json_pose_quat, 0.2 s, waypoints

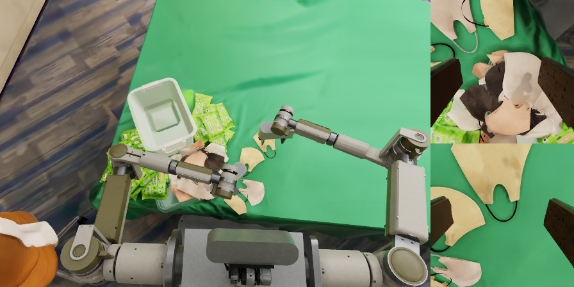R 506 -179 94, 0 -1 -100, 10 -100 1, 84. L 278 29 151, 3 2 -100, -67 74 0, 72. Camera 43 57 1278, 35 2 -94, 3 -100 -1
{"right": {"position": [0.506, -0.179, 0.094], "rotation": [0.004, 0.999, 0.049, 0.002], "gripper": 0.084}, "left": {"position": [0.278, 0.029, 0.151], "rotation": [0.017, -0.361, 0.932, 0.004], "gripper": 0.072}}

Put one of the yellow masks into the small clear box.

{"right": {"position": [0.525, -0.191, 0.097], "rotation": [0.003, 0.991, 0.134, 0.002]}, "left": {"position": [0.241, -0.010, 0.117], "rotation": [0.008, -0.386, 0.923, 0.005], "gripper": 0.071}}
